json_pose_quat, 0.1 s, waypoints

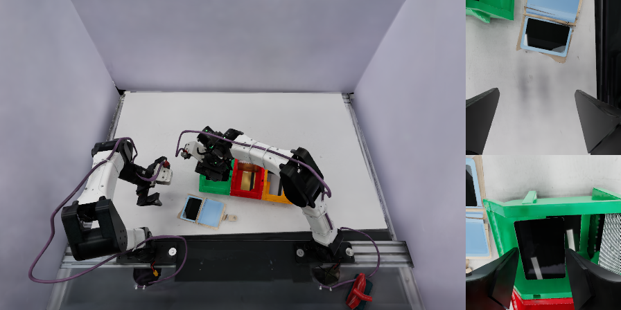R 283 78 77, 9 37 -92, 98 -21 1, 54. L 183 252 137, -3 -68 -74, -100 5 0, 90. Camera -169 17 957, 52 -1 -86, 0 -100 1
{"right": {"position": [0.283, 0.078, 0.077], "rotation": [0.120, -0.761, -0.618, -0.154], "gripper": 0.054}, "left": {"position": [0.183, 0.252, 0.137], "rotation": [0.264, 0.642, -0.675, 0.251], "gripper": 0.090}}

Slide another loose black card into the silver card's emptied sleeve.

{"right": {"position": [0.267, 0.079, 0.107], "rotation": [0.123, -0.766, -0.613, -0.153], "gripper": 0.051}, "left": {"position": [0.182, 0.253, 0.136], "rotation": [0.266, 0.642, -0.674, 0.250], "gripper": 0.089}}
